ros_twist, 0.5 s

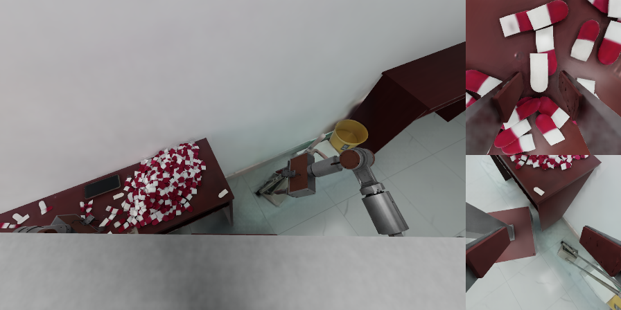R 389 -183 199, 9 56 -82, 99 -17 -1, 84. L 243 613 24, 30 -16 -94, -49 -87 -1, 42. Base. Camera 63 -1 974, 51 1 -86, 1 -100 -1

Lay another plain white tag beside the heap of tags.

right_twist: {linear: {x: 0.000, y: 0.000, z: 0.000}, angular: {x: 0.00, y: 0.00, z: 0.00}}
right_gripper: {position: 0.084}
left_twist: {linear: {x: 0.008, y: -0.001, z: 0.002}, angular: {x: 0.00, y: -0.01, z: 0.00}}
left_gripper: {position: 0.037}
cmd_vel: {linear: {x: 0.000, y: 0.000}, angular: {z: 0.000}}
